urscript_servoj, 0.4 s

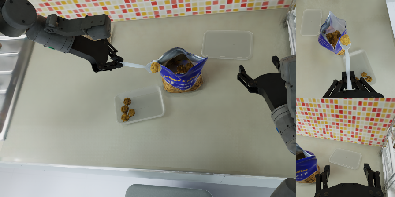R joints -1 8 33 -126 -8 49 55, 469 -328 215, 93 25 -27, 26 -96 3, 72. L joints -114 35 109 -83 -65 31 -56, 475 18 243, 5 -59 -81, -100 1 -7, 8. Camera 147 -205 778, 38 23 -90, 9 -97 -21
servoj([-0.0209, 0.1465, 0.5822, -2.1949, -0.1408, 0.8597, 0.9515]) # right
rq_move(0) # right
servoj([-1.9924, 0.6048, 1.9007, -1.4468, -1.1345, 0.5482, -0.9856]) # left
rq_move(225) # left

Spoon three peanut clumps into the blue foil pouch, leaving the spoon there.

servoj([-1.9502, 0.3349, 1.8725, -1.1339, -1.0139, 0.4025, -1.0955]) # left
rq_move(255) # left
